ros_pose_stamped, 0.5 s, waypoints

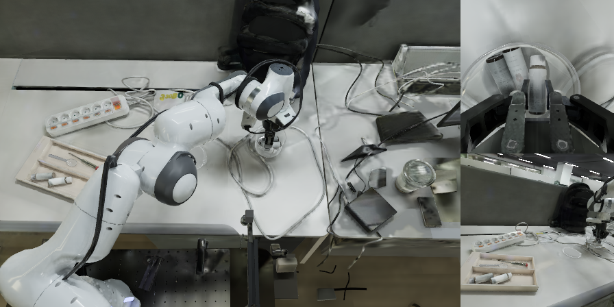R 533 -500 44, -23 3 -97, -96 16 24, 23. Camera -40 -352 1150, 44 -1 -90, 0 -100 1
pose: {position: {x: 0.5331, y: -0.4998, z: 0.0439}, orientation: {x: 0.641, y: -0.758, z: -0.088, w: 0.081}}
gripper: {position: 0.0233}

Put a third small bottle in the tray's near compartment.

pose: {position: {x: 0.5366, y: -0.4987, z: 0.0719}, orientation: {x: 0.641, y: -0.758, z: -0.089, w: 0.080}}
gripper: {position: 0.0115}
